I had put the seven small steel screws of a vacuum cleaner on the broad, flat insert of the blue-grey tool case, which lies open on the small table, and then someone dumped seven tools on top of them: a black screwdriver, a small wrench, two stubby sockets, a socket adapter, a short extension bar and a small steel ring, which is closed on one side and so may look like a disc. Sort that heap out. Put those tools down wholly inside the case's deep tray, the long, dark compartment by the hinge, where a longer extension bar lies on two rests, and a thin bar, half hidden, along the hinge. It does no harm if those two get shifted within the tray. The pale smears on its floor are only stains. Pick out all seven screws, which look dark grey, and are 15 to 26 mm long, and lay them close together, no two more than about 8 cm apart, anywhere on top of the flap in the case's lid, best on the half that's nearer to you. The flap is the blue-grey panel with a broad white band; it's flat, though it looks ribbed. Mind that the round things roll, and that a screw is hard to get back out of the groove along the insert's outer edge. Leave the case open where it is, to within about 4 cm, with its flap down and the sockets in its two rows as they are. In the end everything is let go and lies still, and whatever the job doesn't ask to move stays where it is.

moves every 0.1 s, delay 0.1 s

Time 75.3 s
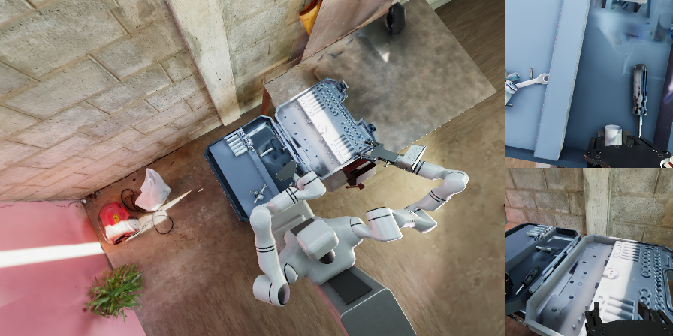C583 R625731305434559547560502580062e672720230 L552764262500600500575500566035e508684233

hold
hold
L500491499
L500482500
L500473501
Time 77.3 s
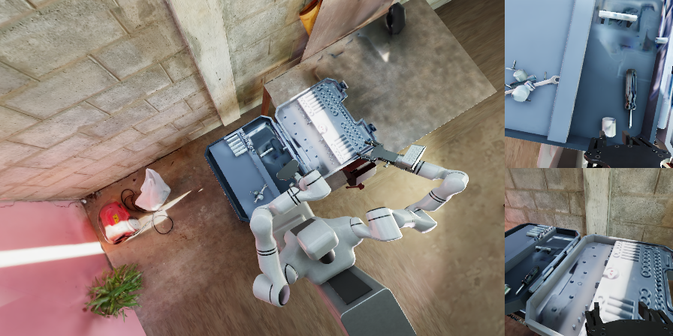C583 R625731305434559547560502580062e672720230 L550751262501600500573499568031e506676231

L413492494501478499500e428502472
L406497482500477501500e430502462
L416501475499480502500e442502460
L443502479498486502500e464502470
L476501490499494501500e486501487
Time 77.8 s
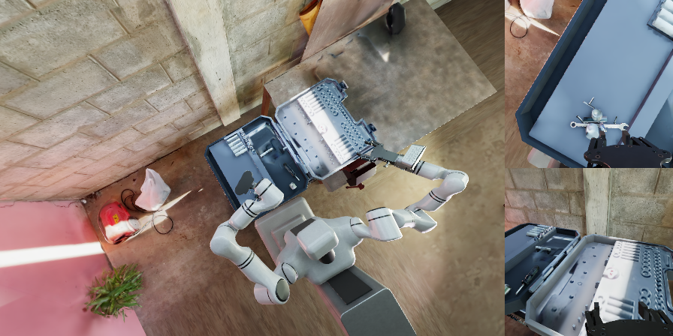C583 R625731305434559547560502580062e672720230 L511749255500600501547499589031e478677217

L496501498
hold
hold
hold
L493507503500502500500
L486513506500504500500
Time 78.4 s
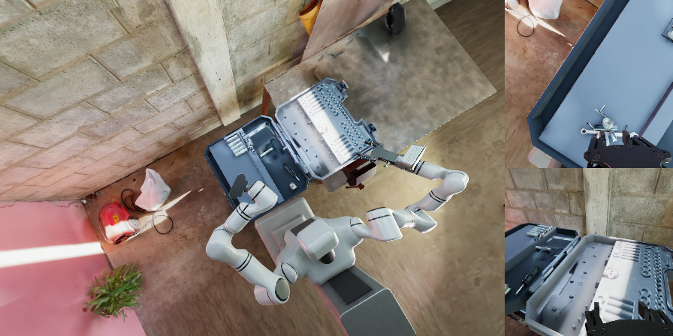C583 R625731305434559547560502580062e672720230 L507749254500600500545500589031e475677214

L490516504
L497515501
L501515499
L500516499
L500511499
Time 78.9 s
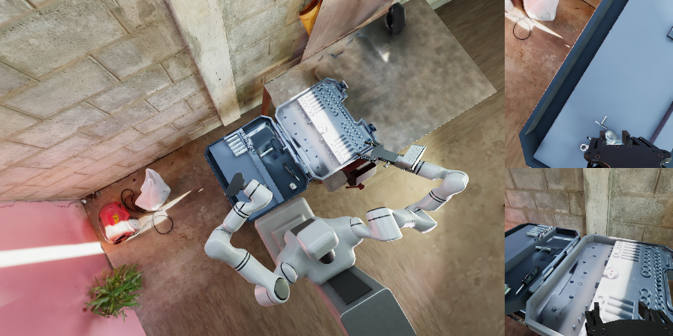C583 R625731305434559547560502580062e672720230 L504756255500600501547499588031e473681213

L500506499
L500504500500500500469
L500504499500500500469
L500503499499500500482
L500503499499500500482
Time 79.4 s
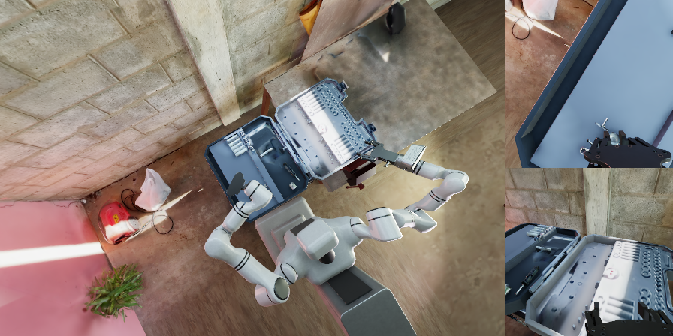C583 R625731305434559547560502580062e672720230 L504758255500600501547499588019e473683213

L500499499500500500482
L500494499
L500477499
L499461501
L498473502
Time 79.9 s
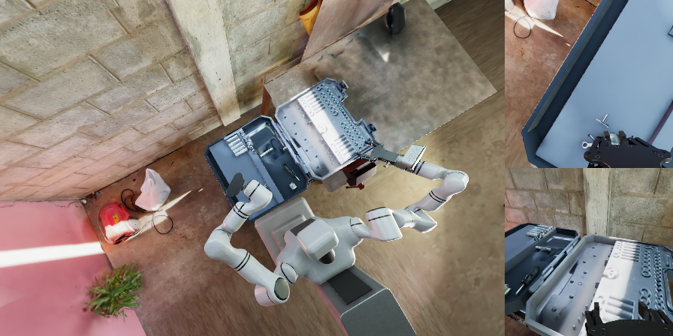C583 R625731305434559547560502580062e672720230 L504752254501600500547500588019e473680213

L499491502
hold
hold
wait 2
L508501512500502500490
L516502525501503500490
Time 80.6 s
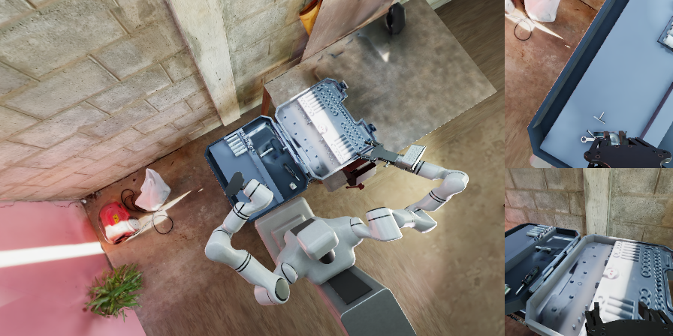C583 R625731305434559547560502580062e672720230 L504748256500600501547499588019e475677214

L519502527502504500490
L519503527502504500490
L519503530502504500490
L519502527502504500490
L520503527502504500490
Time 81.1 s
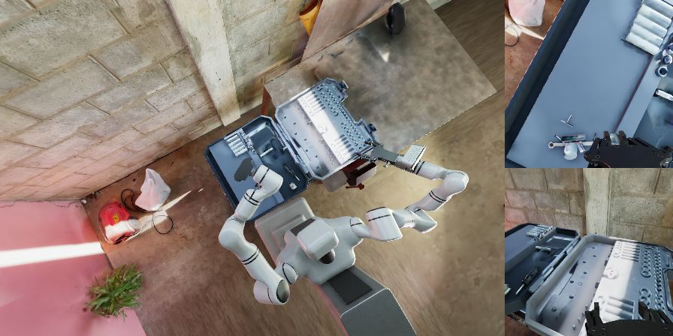C583 R625731305434559547560502580062e672720230 L513749270500600504553497585019e486677223

L520503529502504500490
L519503526502503500490
L518507526503503501490
L519512528503504501490
L518512523502504500490
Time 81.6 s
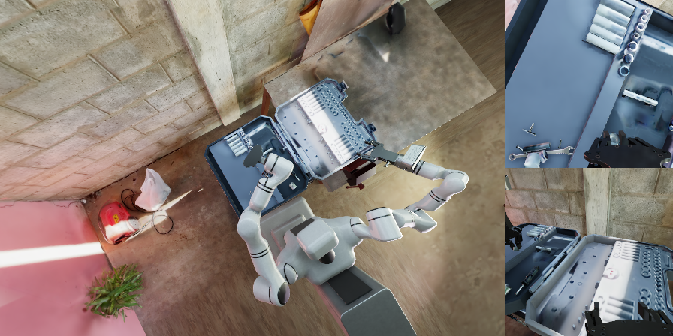C583 R625731305434559547560502580062e672720230 L521751284500600508559493580019e499677230

L511521513
L505532507
L503533503
L501521500
L500511500
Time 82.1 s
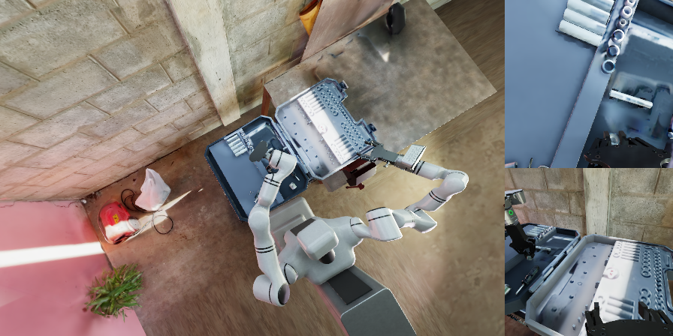C583 R625731305434559547560502580062e672720230 L526762290501600509561492579019e507683233

L499505500500500500516
L499502500500500500516
L499501500500500500513
hold
hold
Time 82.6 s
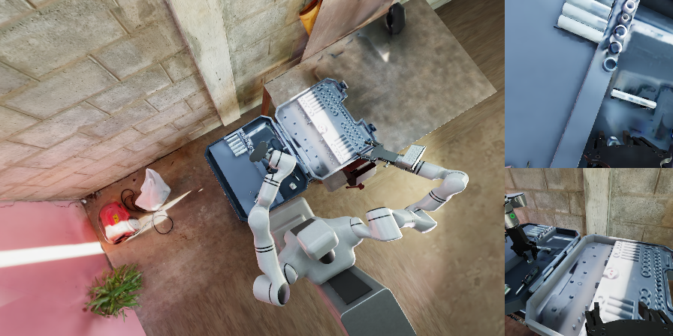C583 R625731305434559547560502580062e672720230 L526764290501600509561492579033e507684233

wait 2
L499488500
L499476500
L501468502
L501466501
L502479501
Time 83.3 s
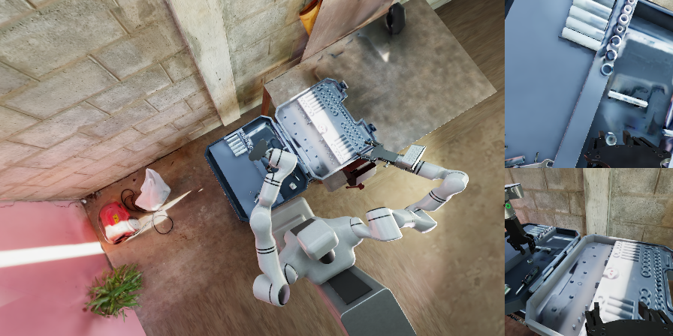C583 R625731305434559547560502580062e672720230 L525755290500600509562493579034e508680232

L502492501
L502499500
L502499500
L502499499
L503500499
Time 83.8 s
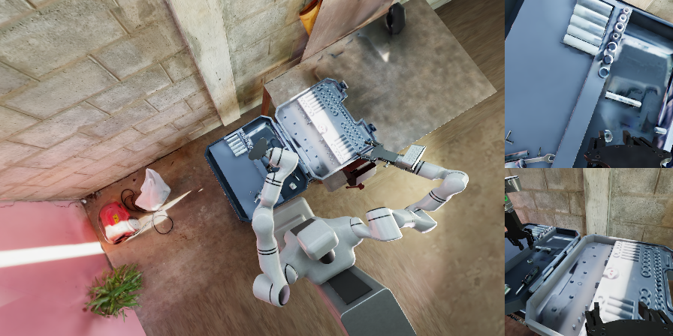C583 R625731305434559547560502580062e672720230 L525752290500600510561492579034e510677232

hold
hold
hold
L500499500e502499500
L501498498500502499500e498499499
L502495496500504499500e491498498
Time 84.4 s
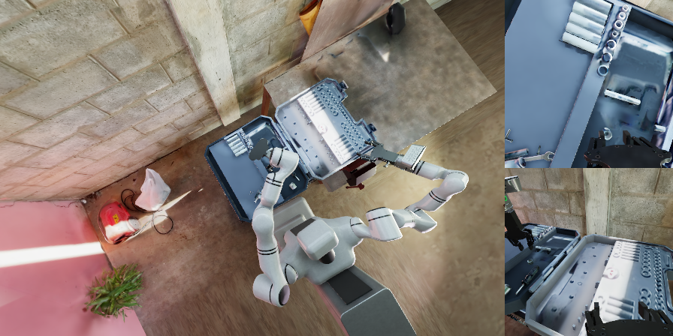C583 R625731305434559547560502580062e672720230 L526752290501600509562492578034e509677232

L501494493500505498500e485498497
L501492489500506497500e478497495
L499491485500507497500e473497493
L497491481501508498500e470497491
L494492477500509498500e468497488
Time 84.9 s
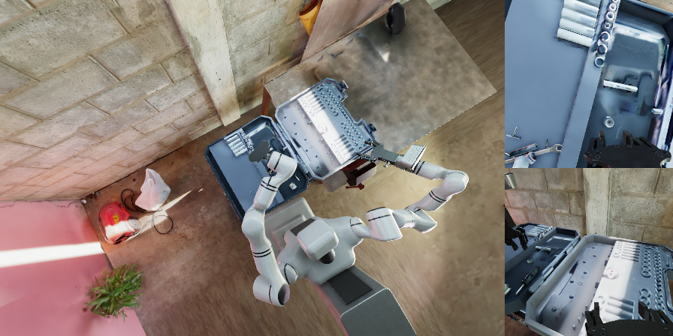C583 R625731305434559547560502580062e672720230 L528748284506599509570489570034e501676230

L491494472500510499500e469497486
L488495468500510500500e468497484
L485497464499510501500e470497483
L482500461498509503500e472497482
L481502460498508503500e474497481
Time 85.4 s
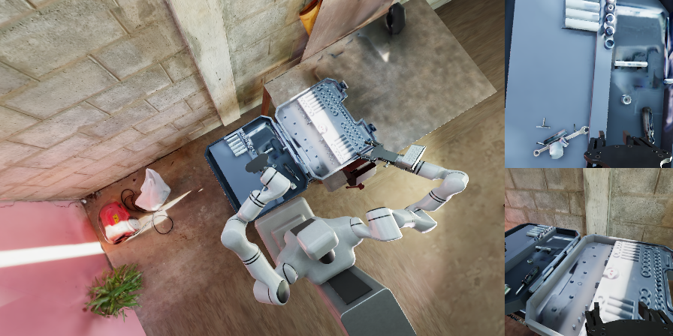C583 R625731305434559547560502580062e672720230 L524746268508599507582490556034e485674222

L481503460498508503500e476498481
L481504462497507504500e479498482
L482505465497506504500e483498484
L484505470498504504500e486498485
L487504477498503503500e489499488
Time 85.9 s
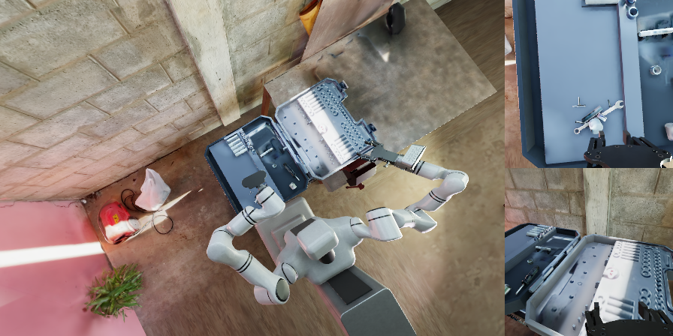C583 R625731305434559547560502580062e672720230 L516748249502600501589497545034e475674214

L492502486e494499493
L496500494e497500496
hold
hold
hold
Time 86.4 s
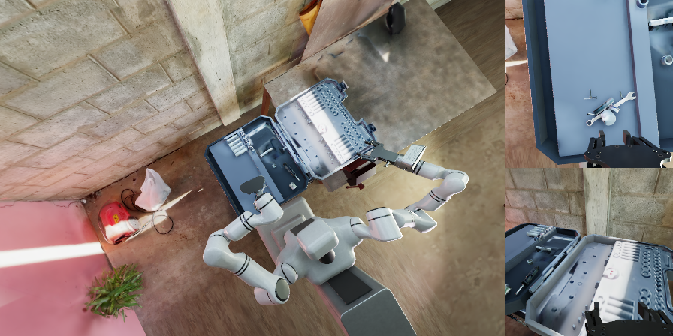C583 R625731305434559547560502580062e672720230 L513748244500600500590500543034e473674211

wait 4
L497506507
L495512513
L497521509
L500527502
L501519499
L502508499
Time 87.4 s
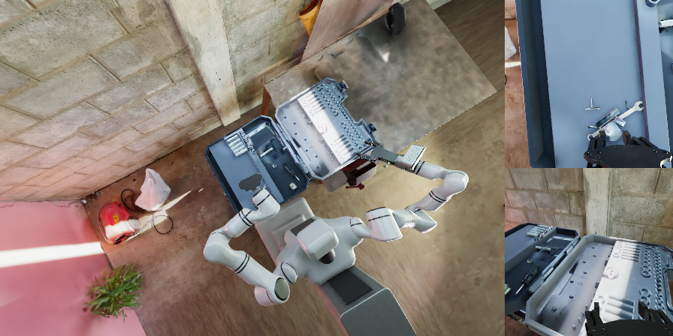C583 R625731305434559547560502580062e672720230 L511756247500600500590500543034e472678212

L501504500500500500466
L500504500500500500466
L500502500500500500476
L500502500500500500476
L500498500500500500476
L500494500
L500477500
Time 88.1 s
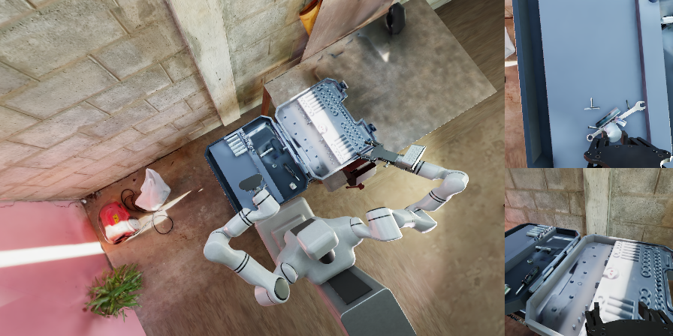C583 R625731305434559547560502580062e672720230 L512757246500600500590500543025e472678212

L500461502
L499473503
L499491503
hold
hold
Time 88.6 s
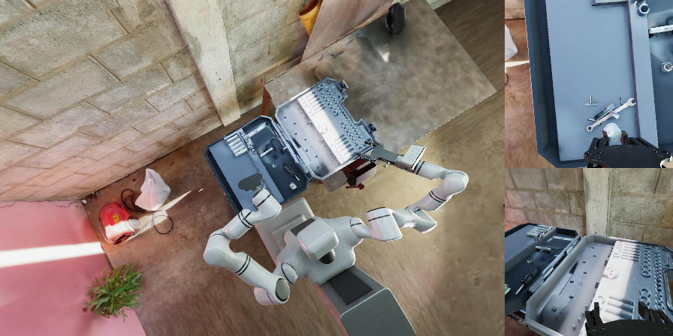C583 R625731305434559547560502580062e672720230 L512747247501600500590499543025e474673212

hold
L515501503500499501490
L529503506500496501490
L537503507500497500490
L537503507500497500490
L537503507500497500490
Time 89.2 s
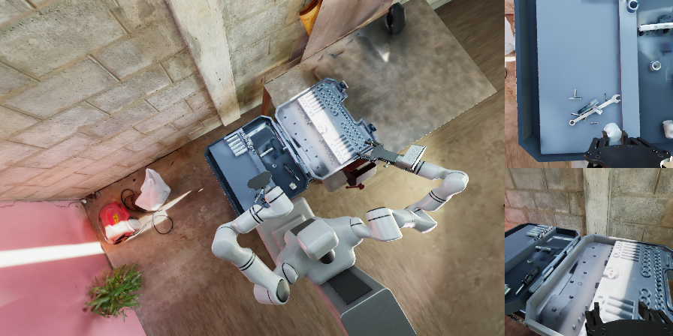C583 R625731305434559547560502580062e672720230 L522748249500600500587500549025e481672218

L536504507500497500490
L536507507500496500490
L536509507500496500490
L534510506500496500490
L523521504
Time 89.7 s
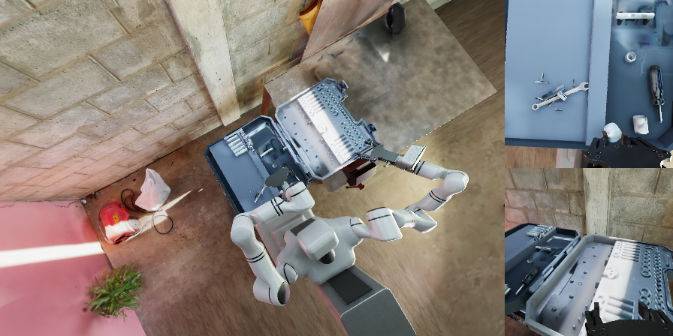C583 R625731305434559547560502580062e672720230 L540751253500600500582500557025e494673226

L513532502
L508535499
L505523498
L503511498
L501504500500500500514
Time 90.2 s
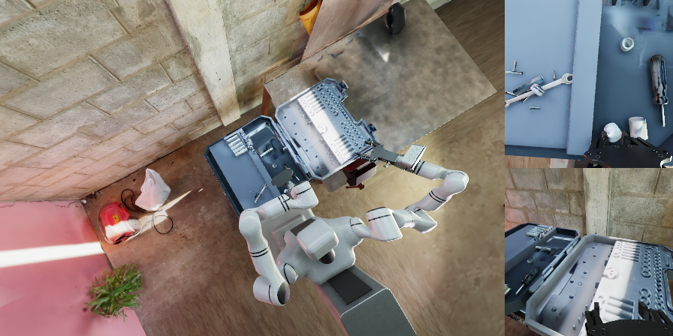C583 R625731305434559547560502580062e672720230 L545763254500600500582500558025e498679230

L500502500500500500511
L500502500500500500508
hold
hold
hold
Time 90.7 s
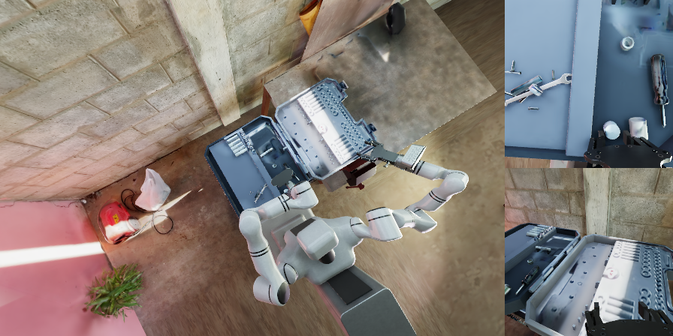C583 R625731305434559547560502580062e672720230 L545763254500600500582500558035e499679230

L500492500
L500482500
L500473501
L500471502
L500479502501500500487
L500487502501500500487
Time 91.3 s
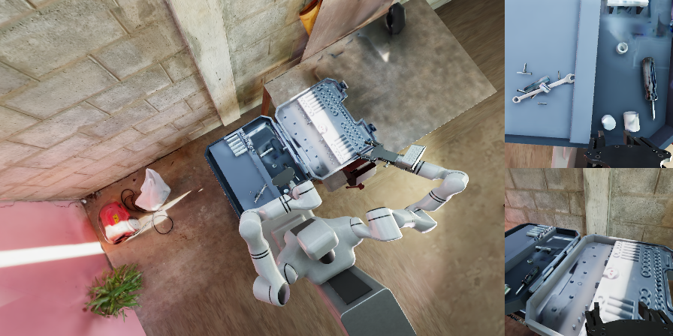C583 R625731305434559547560502580062e672720230 L545754253500600500582500557032e499674229

L500494501500500500492
L500497501
hold
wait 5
L492498502501494500500e493497497
L471495504501480500500e477490488
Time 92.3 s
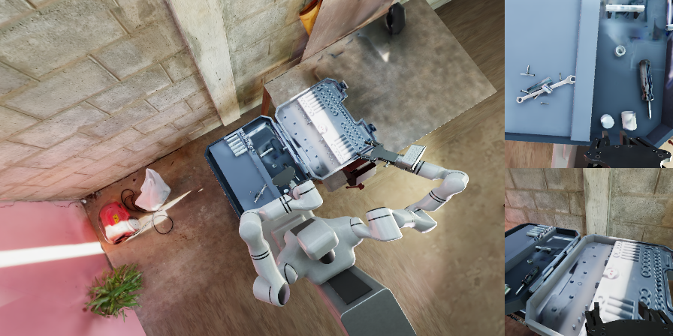C583 R625731305434559547560502580062e672720230 L545752254500600500581500559022e498672228

L445494503500465500500e461484477
L432493500501457500500e453481467
L436494495500459500500e458482465
L456497494500472500500e473488474
L481499497501488500500e488495487
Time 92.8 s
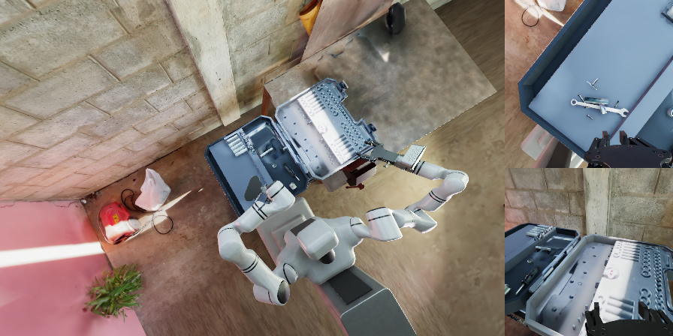C583 R625731305434559547560502580062e672720230 L519749253500600500532500595022e483665217

L496500499
hold
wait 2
L490507503499501499500
L481513506
L485520504
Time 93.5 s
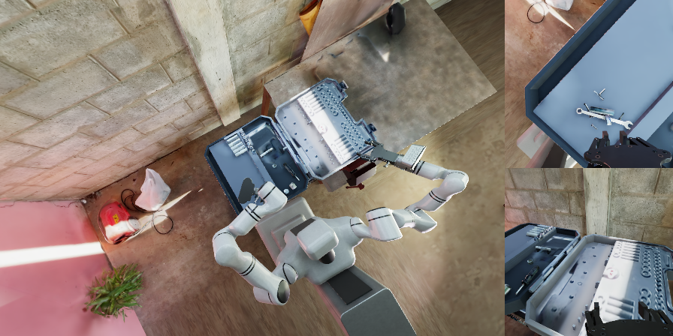C583 R625731305434559547560502580062e672720230 L514750253500600500528500596022e479665214

L496524500
L501518498
L501509498
L500505499500501501478
L500505499500501501478
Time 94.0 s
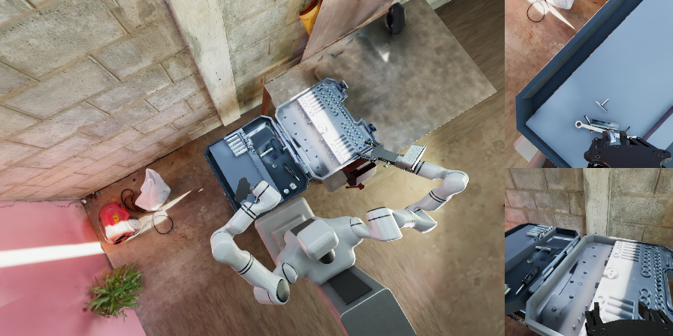C583 R625731305434559547560502580062e672720230 L512757254500600500527500596017e477669214

L500504499500500500490
L500503499500500500494
L500503499500500500494
L500503499499500500494
L500498499
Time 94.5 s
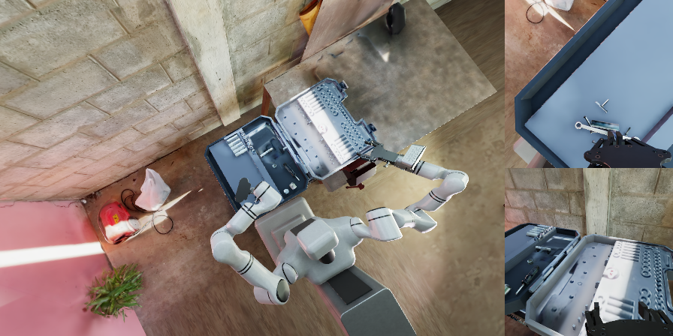C583 R625731305434559547560502580062e672720230 L512758254500600501527499596007e477669214

L500494499
L500478500
L500464501
L500475502
L499492501
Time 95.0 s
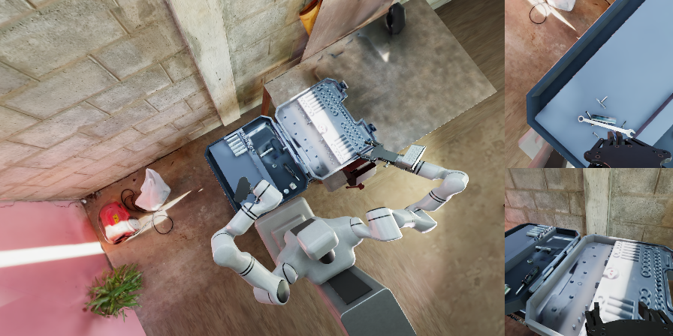C583 R625731305434559547560502580062e672720230 L512749253500600499527500596007e479666213

L500499500
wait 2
L514501506500506500494
L527503512500512500494
L530504513500512500494
L530504513500512500494
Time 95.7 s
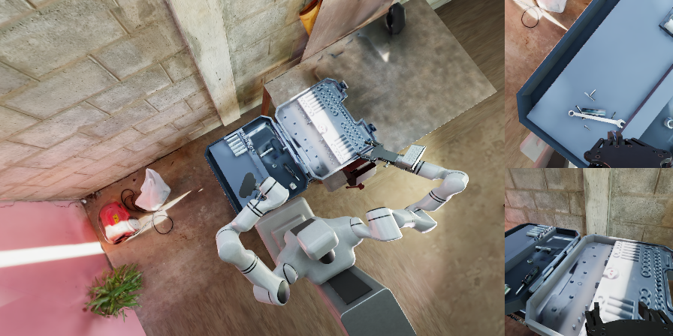C583 R625731305434559547560502580062e672720230 L518749257500600500537500593007e483665217

L532504514500513500494
L529504512500511500494
L529504512500511500494
L532503514500513500494
L530503512500512500494
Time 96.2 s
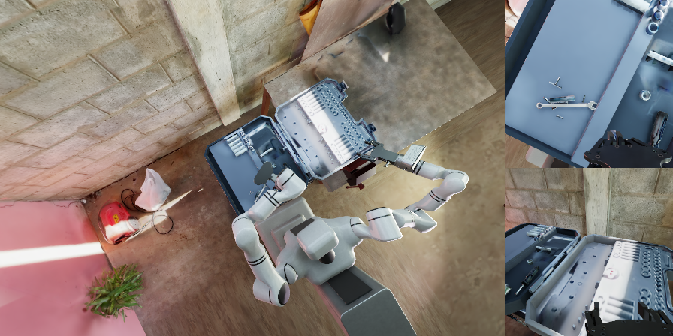C583 R625731305434559547560502580062e672720230 L532750264501600500556500583007e496668225

L529508512500513501494
L530512513500515501494
L523510508500510500494
L512520503
L507531503
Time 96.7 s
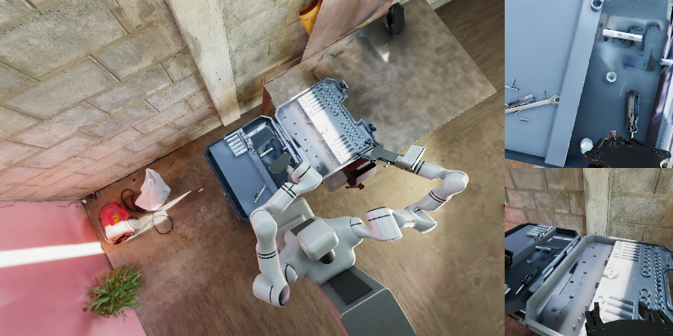C583 R625731305434559547560502580062e672720230 L545754270500600501572499569007e509671231

L506536501
L504523500
L501512499
L500505500500500500516
L499503499500500500516
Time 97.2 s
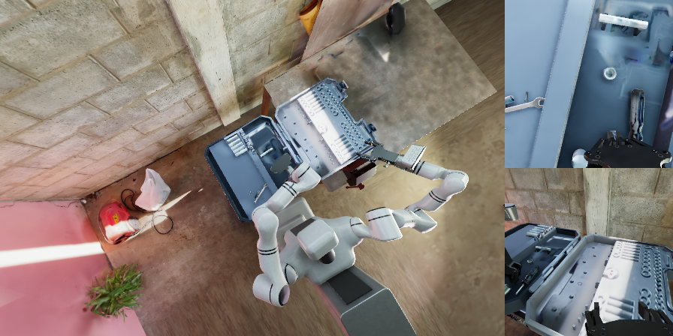C583 R625731305434559547560502580062e672720230 L547765271501600500572499569008e510677232

L499502499500500500512
hold
hold
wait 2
L500488501
L500476501
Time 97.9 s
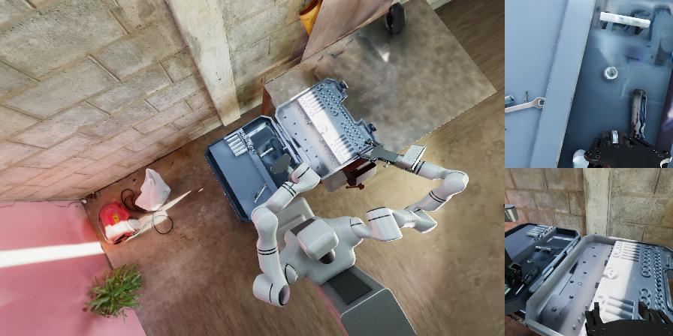C583 R625731305434559547560502580062e672720230 L547765270500600500572500569021e510677232

L502466501
L501462501
L501476501
L501492501
hold
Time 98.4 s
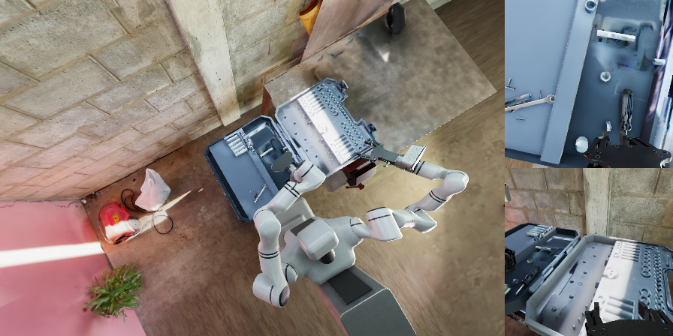C583 R625731305434559547560502580062e672720230 L547752271500600501572499569021e511670231

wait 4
L499499498499501500500e499500500
L494498495499505499500e491500499
L487497491499509498500e478500497
L477496487499513497500e467501493
L470496484499516496500e458502489
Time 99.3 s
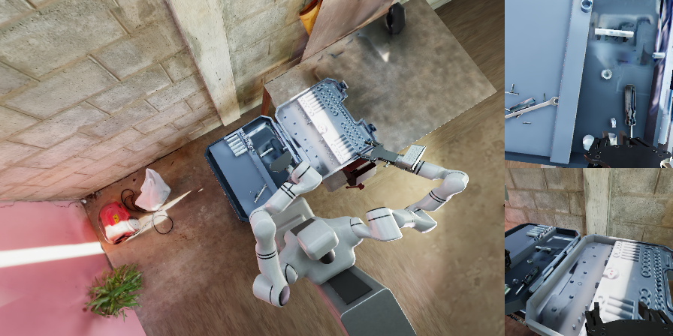C583 R625731305434559547560502580062e672720230 L544751267503600499580499561021e506670229

L463496481500518496500e453504484
L458497476501519497500e450505479
L454498473502520499500e450505474
L452500471502520500500e453506469
L452502469502519501500e457505466
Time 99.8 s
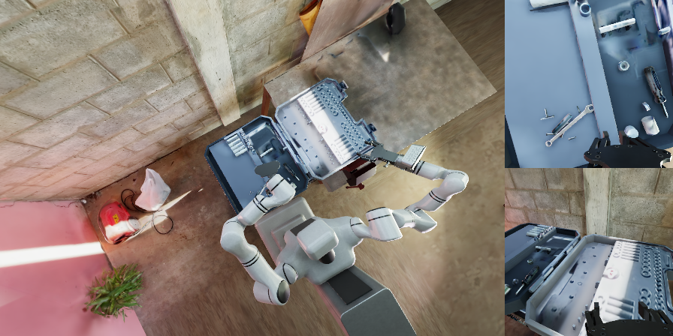C583 R625731305434559547560502580062e672720230 L526749255507600498596494526021e483672220

L453504468502517503500e462505465
L458505469502515504500e469504466
L465505472501512504500e476503470
L473504477501509504500e483502477
L483503486500505503500e490501485
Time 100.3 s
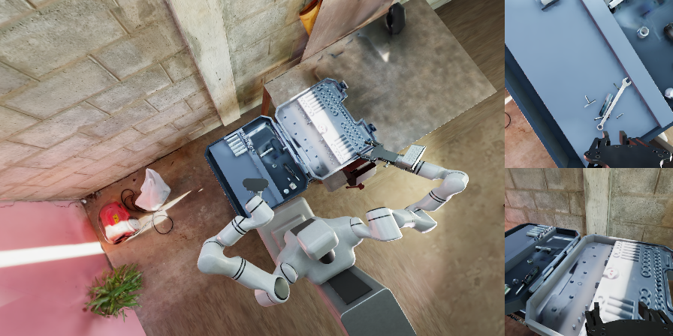C583 R625731305434559547560502580062e672720230 L507750240502600500600498495021e468674205

L492501494e496500494
L497501499
hold
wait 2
L500505503500507500500
L500509506500515500500
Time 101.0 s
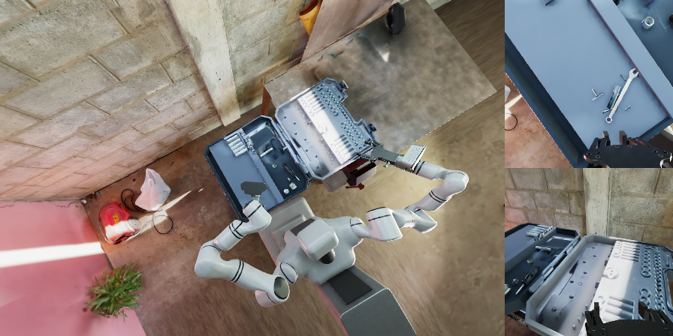C583 R625731305434559547560502580062e672720230 L504751238500600500599500490021e466675202

L501511507500516499500
L502511507500516499500
L501517504500509500500
L501523501
L501516498
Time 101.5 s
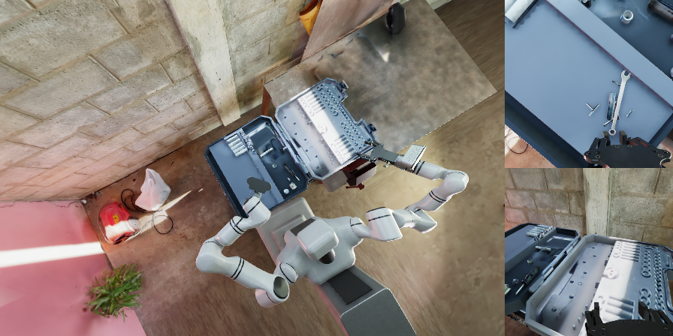C583 R625731305434559547560502580062e672720230 L503757241499600501594501467021e466679204

L502508499
L501504500500500500479
L501504499499500500479
L500503499499500500490
L500502499500500500490
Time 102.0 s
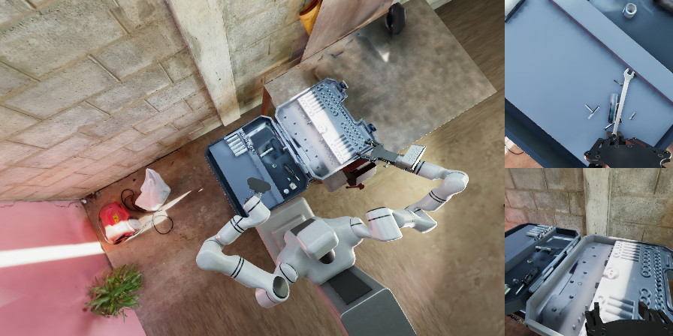C583 R625731305434559547560502580062e672720230 L504761241500600500594500467011e466681204

L501498499500500500490
L501493499
L500478500
L499465501
L499476502
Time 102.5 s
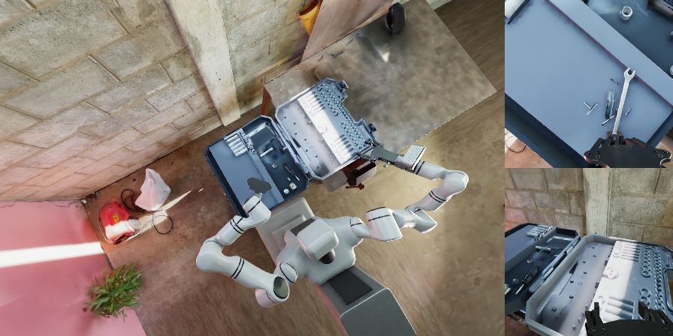C583 R625731305434559547560502580062e672720230 L504755240500600499594500467011e466679205

L499492502
hold
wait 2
L510501511500495500490
L520501522500490500490
L527501528500491499490
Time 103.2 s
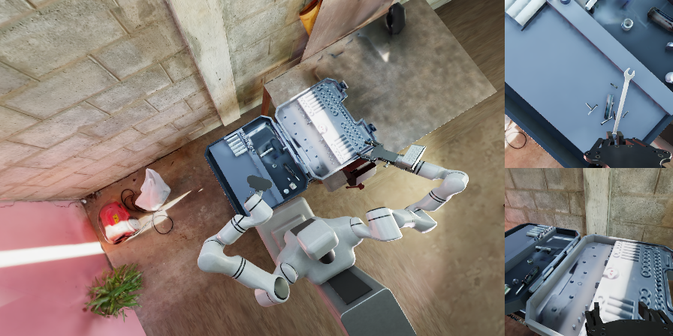C583 R625731305434559547560502580062e672720230 L506751244499600500596501473011e469676207

L518501517500495499490
L517502517500494500490
L521502523500491500490
L527502528500490500490
L518502517500494500490
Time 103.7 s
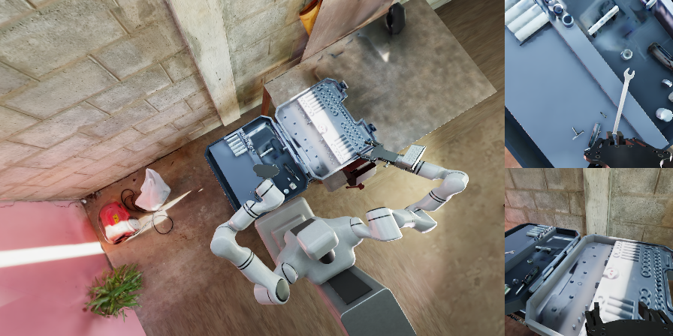C583 R625731305434559547560502580062e672720230 L516752255500600500599500489011e479676218

L518501516500495500490
L521502522500491500490
L527502527500490500490
L518502516500494500490
L517504516500493500490
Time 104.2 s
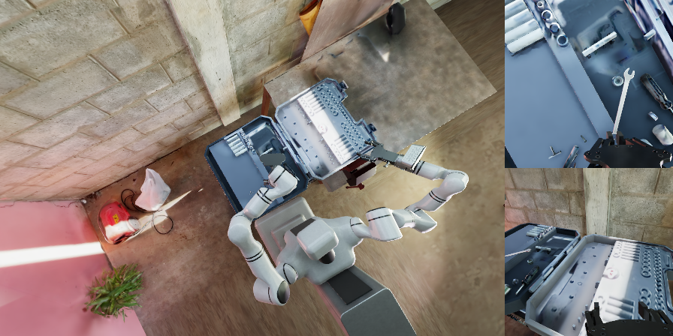C583 R625731305434559547560502580062e672720230 L525752266500600500600500504011e492676226

L520507522500489500490
L524508524500489500490
L517520515500494500490
L510532508
L507537504
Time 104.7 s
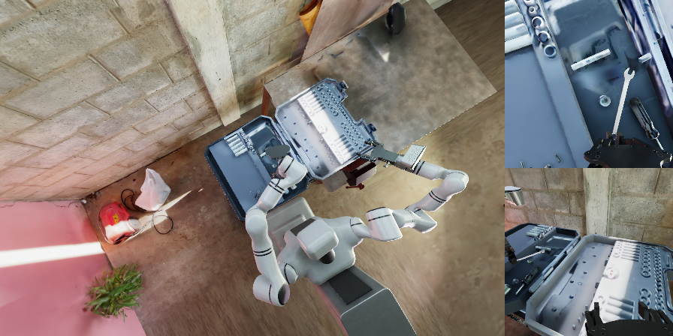C583 R625731305434559547560502580062e672720230 L534758276500600501598499518011e504678231

L504525502
L502513499
L500505499499499500514
L500503499499500500511
L500502499500500500508
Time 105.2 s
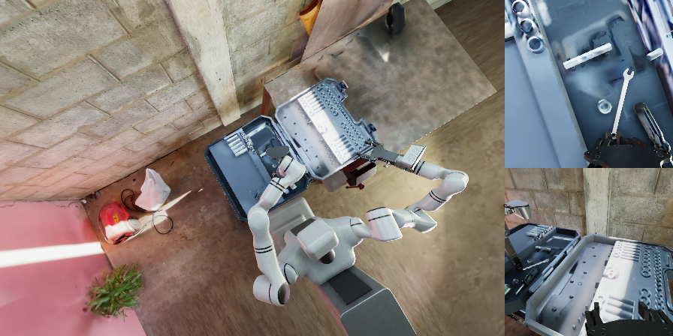C583 R625731305434559547560502580062e672720230 L535766277501600500598499519016e505683232

hold
hold
hold
L499489501
L500476501
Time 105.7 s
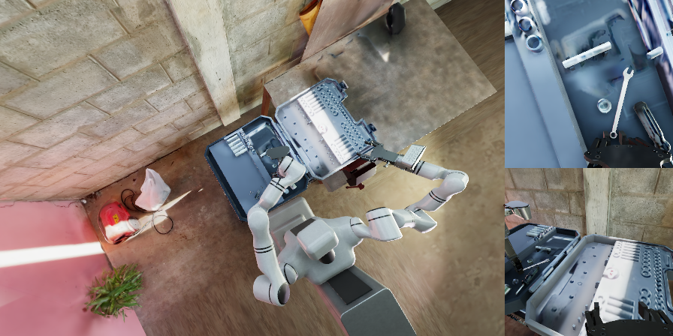C583 R625731305434559547560502580062e672720230 L535766276500600500598500519020e505683232

L502463501
L501457501
L501473501
L501491501
hold
